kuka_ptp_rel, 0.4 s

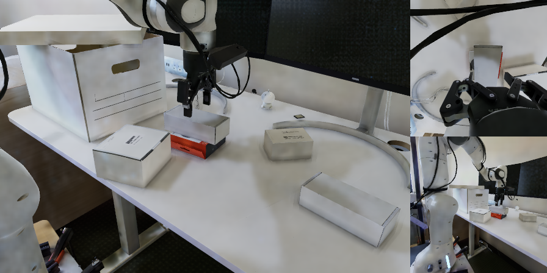R joints 9 -4 0 -124 2 121 -96, 521 86 114, -1 2 -100, -96 -27 0, 88. Camera -13 -528 472, 59 65 -48, 74 -67 0

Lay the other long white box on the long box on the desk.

PTP_REL {A1 0.41, A2 0.51, A3 0.44, A4 -0.54, A5 -0.03, A6 1.11, A7 0.87}
